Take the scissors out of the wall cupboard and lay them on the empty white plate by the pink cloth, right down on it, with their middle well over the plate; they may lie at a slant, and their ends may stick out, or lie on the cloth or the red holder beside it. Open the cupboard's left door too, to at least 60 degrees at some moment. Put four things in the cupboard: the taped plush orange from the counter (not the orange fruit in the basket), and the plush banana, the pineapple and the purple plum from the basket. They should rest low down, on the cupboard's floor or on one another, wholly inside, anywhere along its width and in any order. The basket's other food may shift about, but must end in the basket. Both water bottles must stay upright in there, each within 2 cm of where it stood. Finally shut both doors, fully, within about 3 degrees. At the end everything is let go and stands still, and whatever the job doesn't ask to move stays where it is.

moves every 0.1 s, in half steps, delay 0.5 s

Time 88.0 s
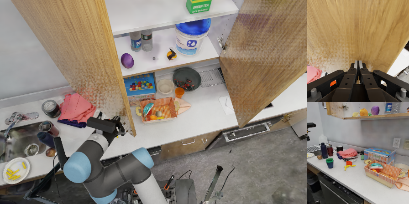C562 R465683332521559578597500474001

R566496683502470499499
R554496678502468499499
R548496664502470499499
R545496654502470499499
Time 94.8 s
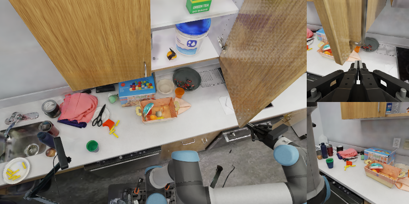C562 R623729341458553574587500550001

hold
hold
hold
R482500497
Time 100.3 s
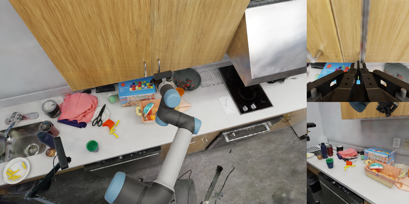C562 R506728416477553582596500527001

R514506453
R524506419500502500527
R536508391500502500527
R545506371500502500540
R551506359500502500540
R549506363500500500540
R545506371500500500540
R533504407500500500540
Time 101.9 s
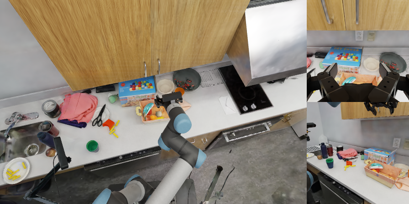C562 R516729386478553582597500526081

hold
hold
hold
hold
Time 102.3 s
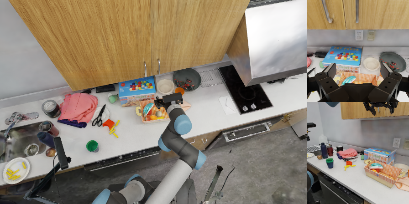C562 R517729385478553582597500526084

hold
hold
hold
hold
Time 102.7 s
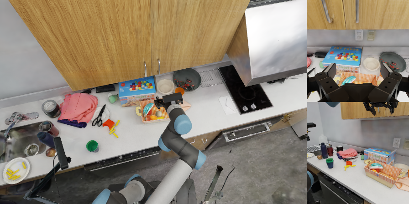C562 R517729385478553582597500526084

hold
hold
hold
hold
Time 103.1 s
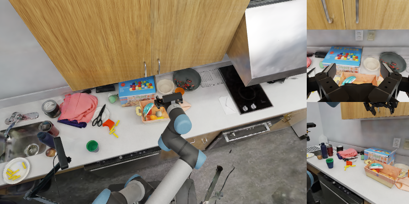C562 R517729385478553582597500526084

done
